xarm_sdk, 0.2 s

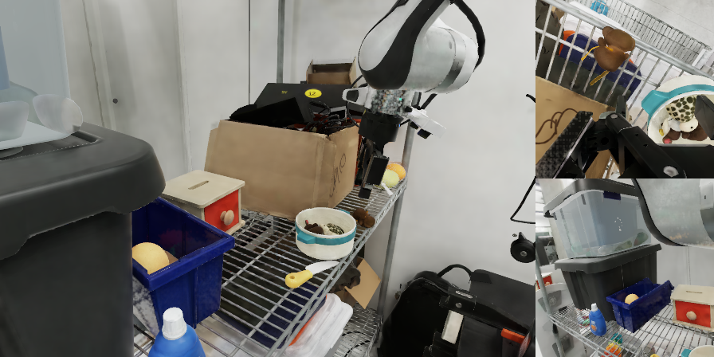R 581 -312 114, 13 3 -99, -50 86 -4, 66. Camera 351 325 377, 57 -74 -35, -79 -61 2
arm.set_servo_cartesian([581.1, -312.4, 114.1, -177.8, 7.6, -149.7])
arm.set_gripper_position(632)

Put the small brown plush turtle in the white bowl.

arm.set_servo_cartesian([581.1, -360.9, 97.8, -181.8, 8.3, -166.3])
arm.set_gripper_position(638)
